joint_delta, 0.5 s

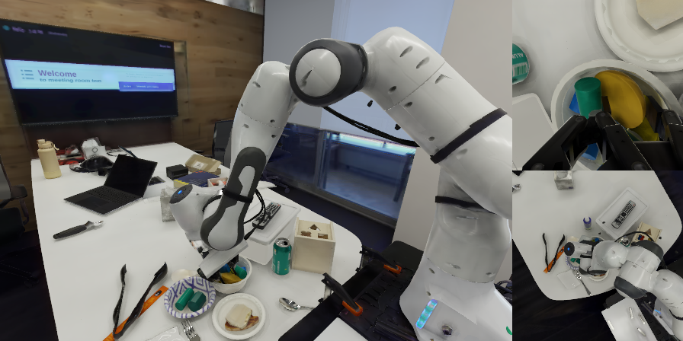R joints 29 50 -2 -109 -27 141 57, 494 201 59, -6 -37 -93, 10 92 -37, 40. Camera -34 567 641, 71 -63 -33, -66 -75 3

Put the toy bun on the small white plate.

R512509489507499503510501
